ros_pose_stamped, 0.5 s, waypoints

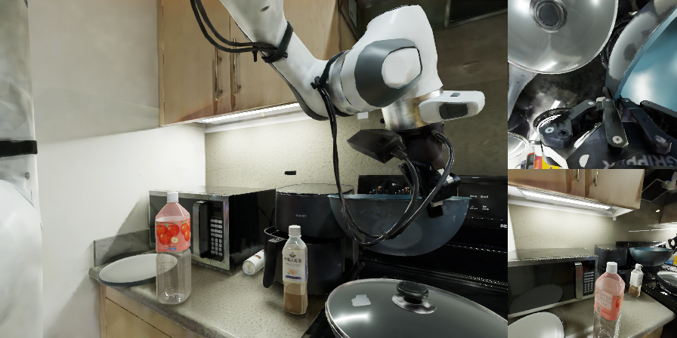R 524 -344 238, 37 -17 -91, 84 47 25, 7. Camera -39 -291 316, 86 51 0, 51 -86 -1
pose: {position: {x: 0.5242, y: -0.3438, z: 0.2379}, orientation: {x: 0.512, y: 0.834, z: 0.024, w: 0.205}}
gripper: {position: 0.0071}

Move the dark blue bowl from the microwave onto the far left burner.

pose: {position: {x: 0.5590, y: -0.3499, z: 0.1634}, orientation: {x: 0.505, y: 0.837, z: 0.019, w: 0.209}}
gripper: {position: 0.0004}
